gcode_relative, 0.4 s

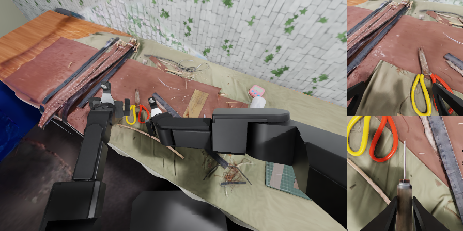R 516 87 64, 39 16 -91, 36 -93 -1, 23. L 598 270 135, 82 9 -56, 2 -99 -13, 99. Base. Camera 216 25 665, 50 0 -86, -2 -100 0

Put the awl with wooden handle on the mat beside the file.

T1 G91 G1 X1.2 Y-2.0 Z0.9 A0.0 B-0.2 C0.0 S0.0
